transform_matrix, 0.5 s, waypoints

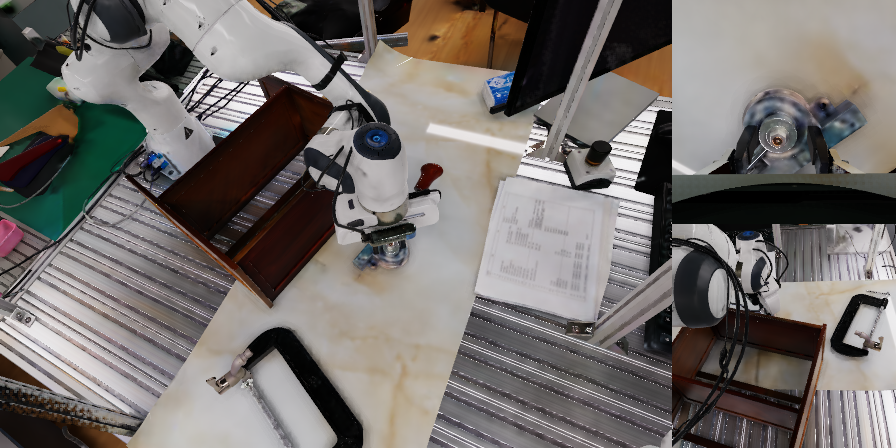R 647 -84 36, -1 0 -100, -81 -58 1, 50. Camera 857 -437 795, -38 40 -84, 88 44 -19
matrix: 0.583 -0.812 -0.006 0.647 -0.812 -0.583 -0.002 -0.084 -0.002 0.006 -1.000 0.036; gripper: 0.050

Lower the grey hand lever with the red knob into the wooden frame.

matrix: 0.580 -0.815 -0.005 0.652 -0.815 -0.580 0.000 -0.085 -0.003 0.004 -1.000 0.033
